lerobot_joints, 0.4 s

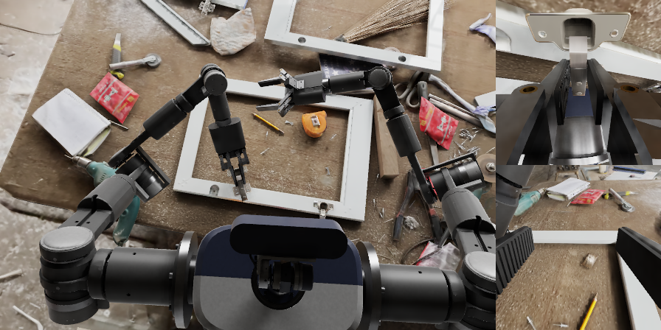R joints -48 80 59 -70 89 74 -63, 534 53 191, -2 92 -39, 100 -1 -7, 73. L joints -128 -93 138 -81 -72 115 -86, 317 96 65, -63 -25 -73, 32 -95 5, 16. Camera -41 46 1296, 31 2 -95, 6 -100 0
{"right_j1.pos": -47.8, "right_j2.pos": 79.6, "right_j3.pos": 59.2, "right_j4.pos": -70.2, "right_j5.pos": 89.4, "right_j6.pos": 73.7, "right_j7.pos": -62.9, "right_grip.pos": 98, "left_j1.pos": -127.9, "left_j2.pos": -93.2, "left_j3.pos": 138.1, "left_j4.pos": -81.3, "left_j5.pos": -72.5, "left_j6.pos": 114.8, "left_j7.pos": -86.3, "left_grip.pos": 21}

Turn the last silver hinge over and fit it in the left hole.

{"right_j1.pos": -47.9, "right_j2.pos": 79.7, "right_j3.pos": 59.0, "right_j4.pos": -69.9, "right_j5.pos": 89.3, "right_j6.pos": 73.7, "right_j7.pos": -63.1, "right_grip.pos": 100, "left_j1.pos": -130.5, "left_j2.pos": -98.6, "left_j3.pos": 150.6, "left_j4.pos": -80.3, "left_j5.pos": -71.0, "left_j6.pos": 121.7, "left_j7.pos": -76.5, "left_grip.pos": 0}
